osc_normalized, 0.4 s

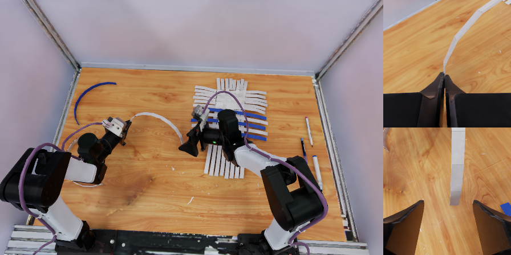R 345 -17 82, 22 92 -32, 87 -34 -37, 69. L 420 208 68, 87 -47 -13, -49 -84 -23, 1. Camera 49 -48 855, 41 1 -91, 2 -100 0

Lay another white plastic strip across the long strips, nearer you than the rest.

[-0.002, -0.001, 0.009, 0.012, 0.009, 0.000, -0.61, 0.000, -0.002, 0.001, 0.003, 0.002, 0.004, 1.00]
